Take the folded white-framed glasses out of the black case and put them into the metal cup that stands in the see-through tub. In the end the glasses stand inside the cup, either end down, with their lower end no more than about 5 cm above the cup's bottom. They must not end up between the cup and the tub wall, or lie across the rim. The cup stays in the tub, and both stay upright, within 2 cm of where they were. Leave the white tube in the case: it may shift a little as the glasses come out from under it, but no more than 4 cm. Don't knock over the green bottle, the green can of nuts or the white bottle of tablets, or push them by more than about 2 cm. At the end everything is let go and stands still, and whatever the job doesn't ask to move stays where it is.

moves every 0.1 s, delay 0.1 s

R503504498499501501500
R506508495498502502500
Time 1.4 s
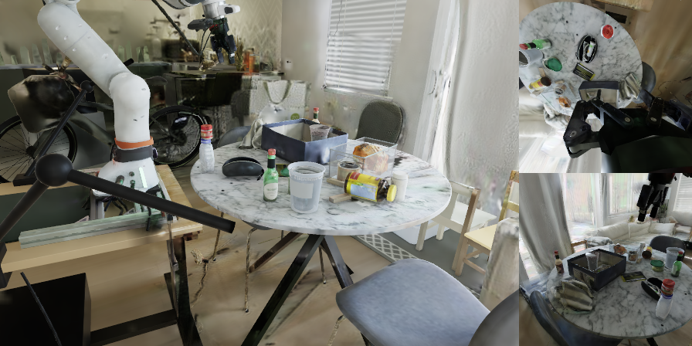C521 R465516602517598512444500583084e359456521

R514520488496504505487
R522530481493506507487
R535545470490510510474
R544556463487512513484
R550565458484514515467
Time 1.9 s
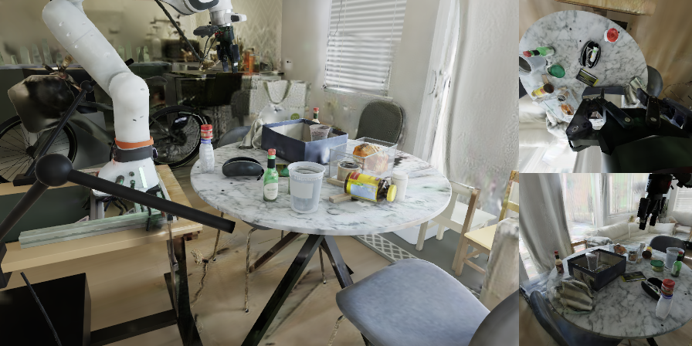C521 R471528595509600504450501587062e367453526

R555569458483515517476
R556570462483515517471
R556571465484515517481
R549572471485513515482
R543572475487512513492
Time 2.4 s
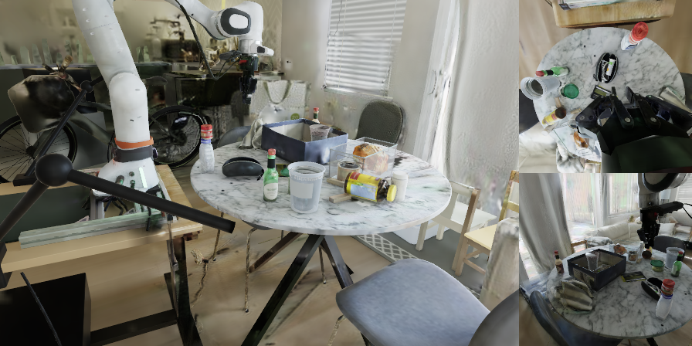C521 R487555579488598485464509593024e392450538

R534571482489510510491
R529570487491508507500
R524567491492506505500
R521565493493506504500
R519556494494505503500
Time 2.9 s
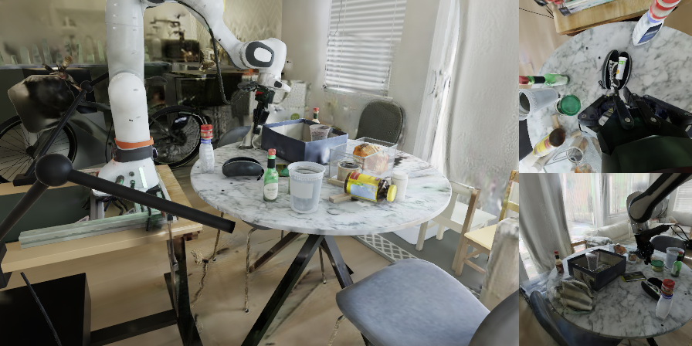C521 R494585574474594477472516595015e418456547

R518548494495504502500
R516533495496503501500
R515522496497503500500
R513510497498502499500
R512503498
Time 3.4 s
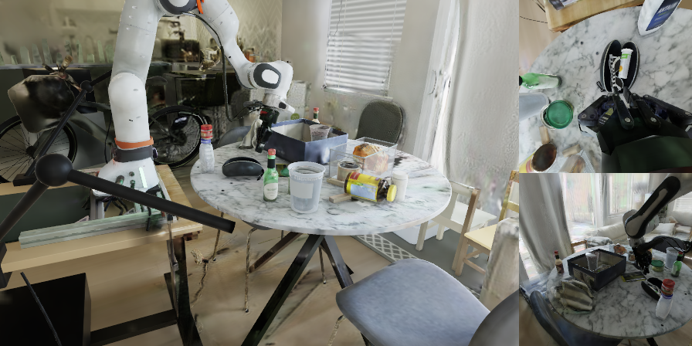C521 R496597573470592475474517595015e428461551

R510499498
R509498497
R508498497
R508498497
R507499497
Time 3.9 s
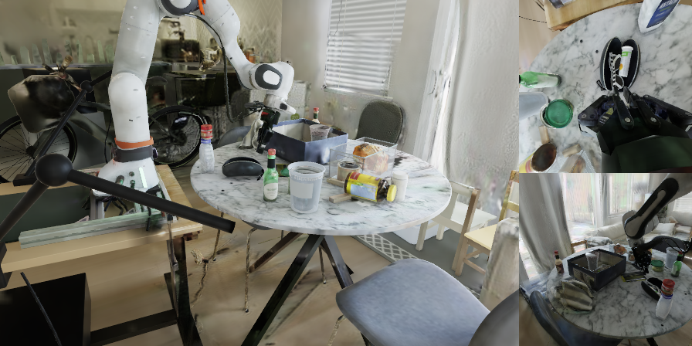C521 R497597573471592475474518595015e429462551

R505500498
R502501499
hold
hold
hold
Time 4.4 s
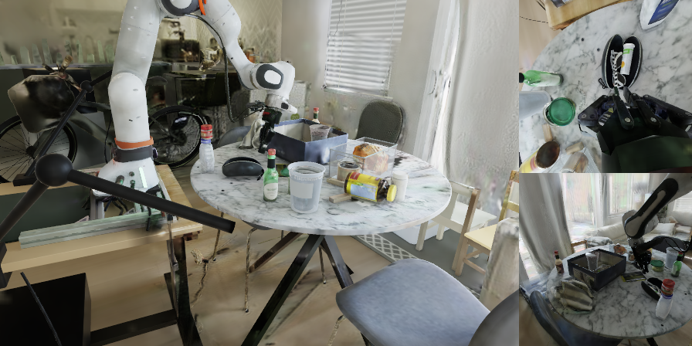C521 R498597572471592474475519595015e430463551

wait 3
R499501500499500502500
R498503500498501504500
R497509499495502511500
R495513498492504517500
R495519498490505521500
R497524500490506523500
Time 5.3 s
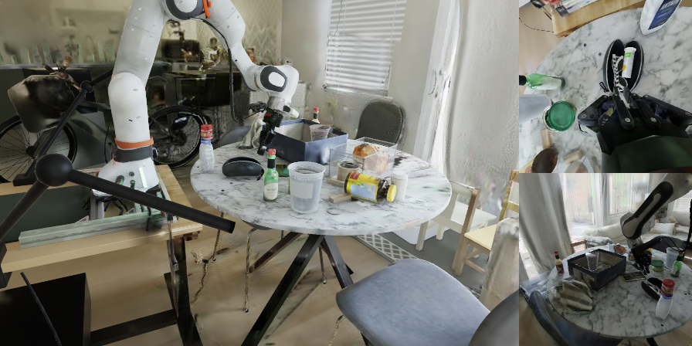C521 R496599570460586469475522594015e435467553

R497526501493505518500
R498526502496504513500
R497521502498504508500
R496515501500503505500
R495509501501503504500
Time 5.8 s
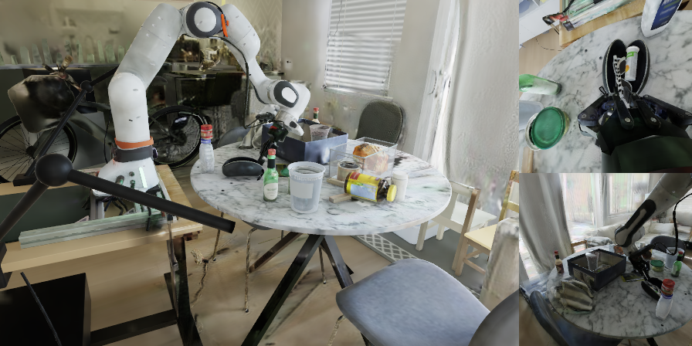C521 R496609569448577464474526593015e446478557

R495506501501502503500
R495505502501502502500
R496505502502502502500
R496503502502502501500
R497502502502502501500
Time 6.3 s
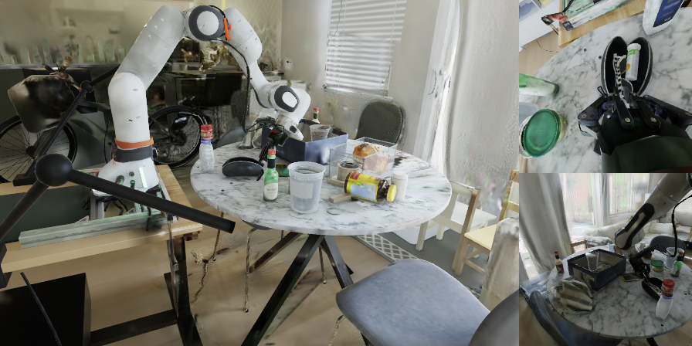C521 R495611568446576463474526593015e448480558

R498501503502502501500
R498501503502502501500
R498501503502502501485
R498501503502502501485
R498501503502502501488
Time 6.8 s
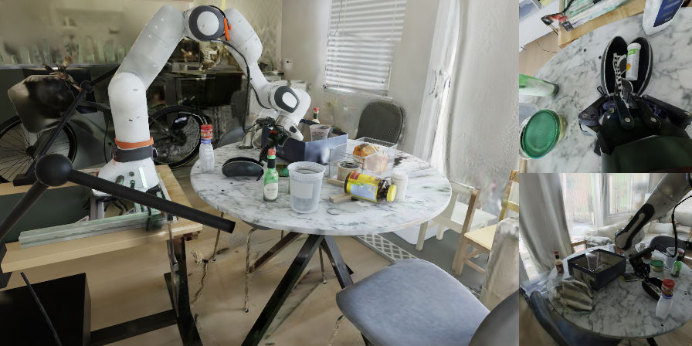C521 R495612568446576464474526593006e448480558

R499501503502501501494
R499501503501500500494
R499500502501500500494
hold
hold
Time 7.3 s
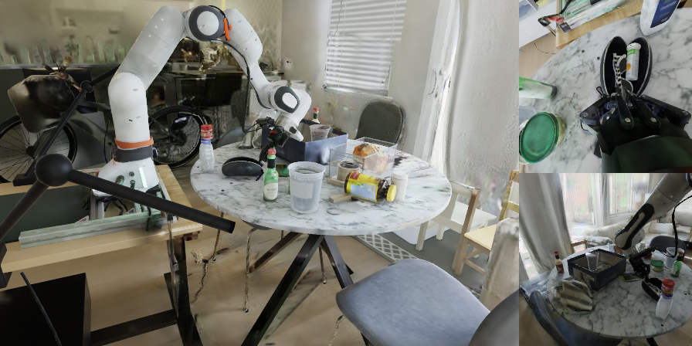C521 R494612569445576466476525594006e448480557

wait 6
R499496499
R498492497
R498485496500502498494
R497479495500503498494
R496472496500506497494
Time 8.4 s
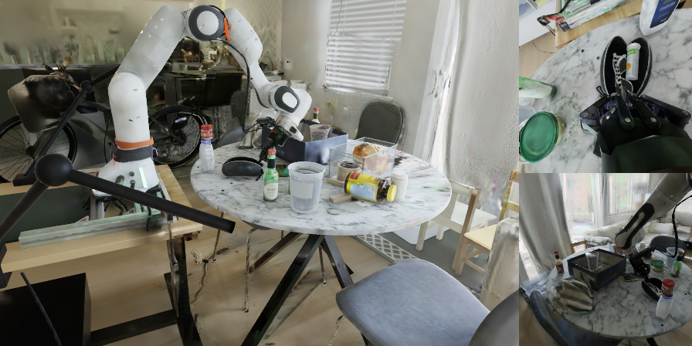C521 R495611569445577467477524594006e447479557

R494467498500507496494
R492462500499508494494
R491458501498508492494
R490450504498505488494
R489444505498501483494
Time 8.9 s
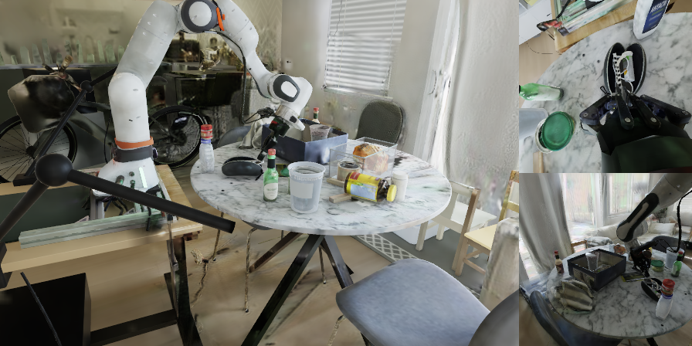C521 R497598570451582472485524596006e437470554

R492432503496501476494
R494421498494502471494
R501416482490511471494
R507416469487520474494
R514424458486527476494
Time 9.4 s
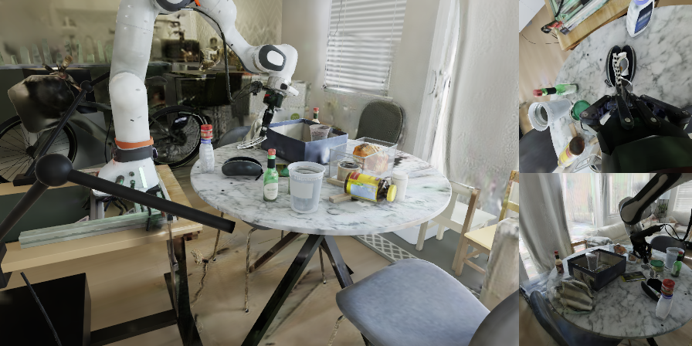C521 R501570571476592470505532594006e420457548

R517432452485531478494
R519446447484533480494
R521454444484533480494
R524467438484534481494
R526476434484534481494
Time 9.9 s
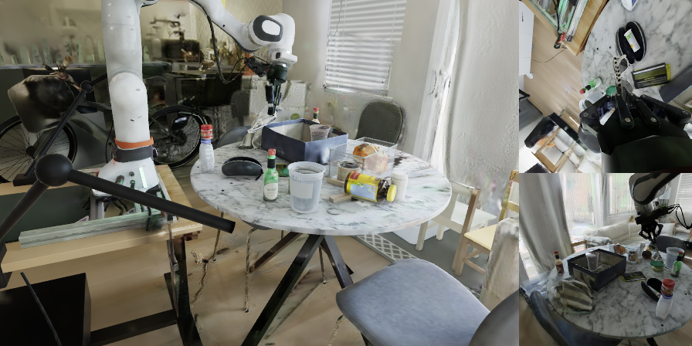C521 R510553553488592463549538578006e410453542

R527486429484534481494
R528493427484534480494
R530497425485533479494
R531501424485533479494
R531502422485533480494
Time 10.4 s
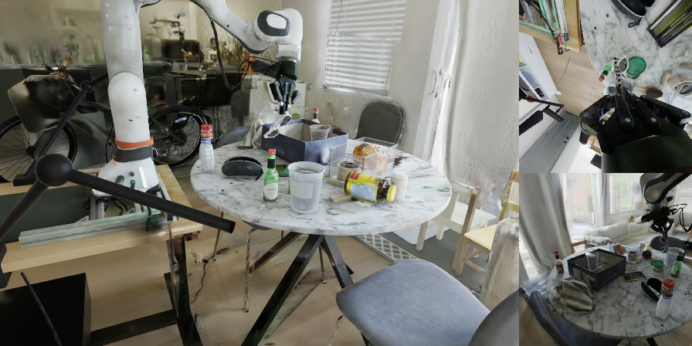C521 R518551529492589454582532548006e412453540

R531502421485533480494
R530501426486530481494
R528501431487527483494
R523500442489522486494
R520499451490519488494
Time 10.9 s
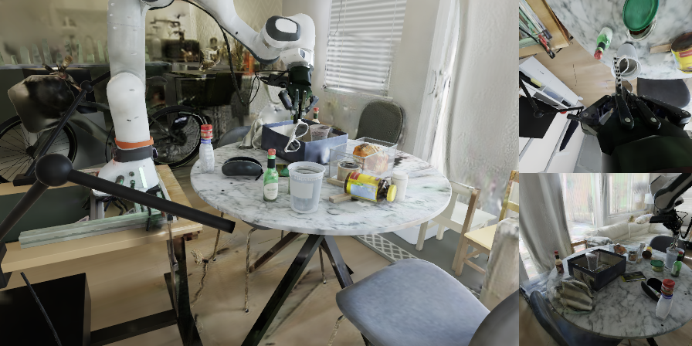C521 R527552502493583445598515509006e419455538

R516498464491514491494
R513498474493510493494
R510498483494506496494
R507497488495504498494
R506496490496502499494
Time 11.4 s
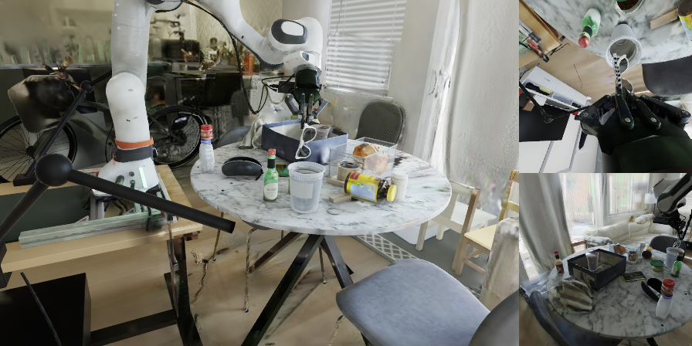C521 R530553496492582443600509499006e422457538

R504496491496502499494
R503496491496502499494
R503497491496502499494
R502497493497501500494
R501498496
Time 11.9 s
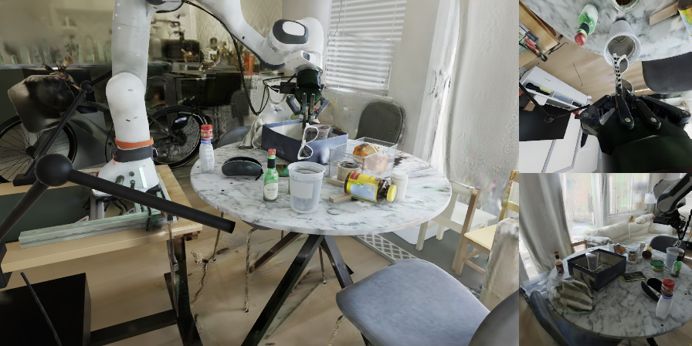C521 R531552494493580441600508498006e423457538

hold
hold
R498499501
R498499501
hold
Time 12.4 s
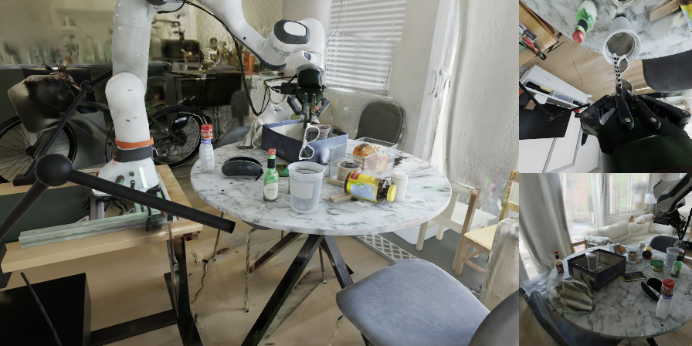C521 R531552494492580440600508498006e424458538

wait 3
R500504500
R500508500
R501519500
R502530501
R502541501
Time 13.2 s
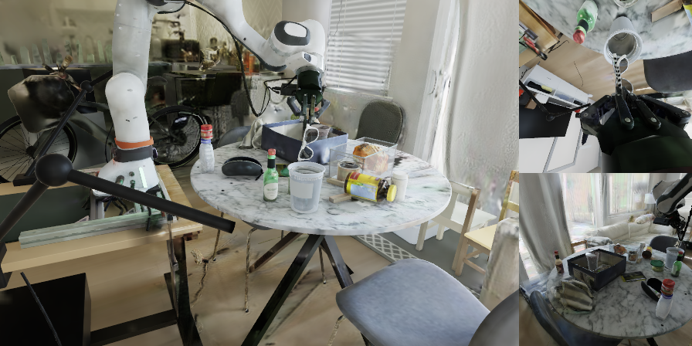C521 R531555494491579440600509497006e426459538

R503548501
R502551500
R502551500
R501549500
R501548500
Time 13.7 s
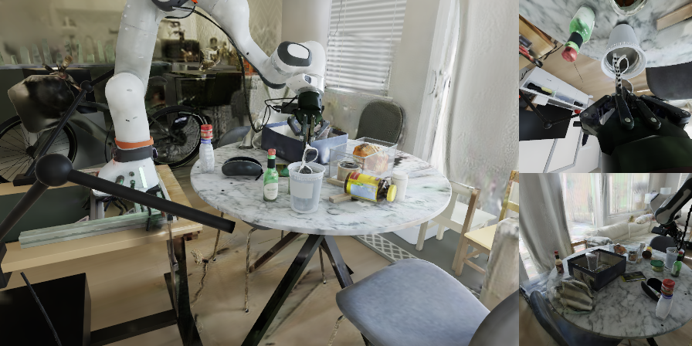C521 R532572494490579440599510497006e432463539

R501543501
R501538501
R501531500
R501525500
R500519500501499497494
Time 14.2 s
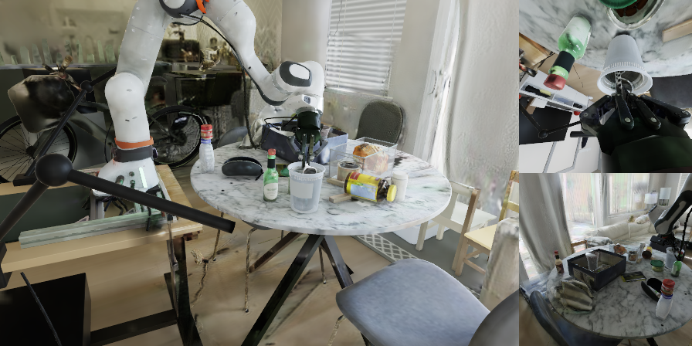C521 R532586494490579440599510497006e439467540

R500515500501499497494
R500510500
R500506499
R500504499
R500503499
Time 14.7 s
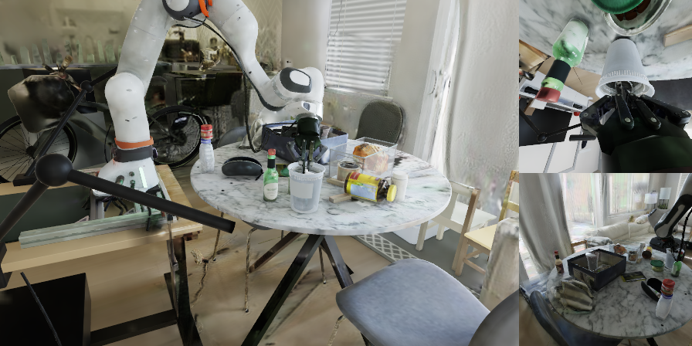C521 R532588494490579439599510497006e440468540

R500503499
R499503500
R498502499
R498501500
R498499500
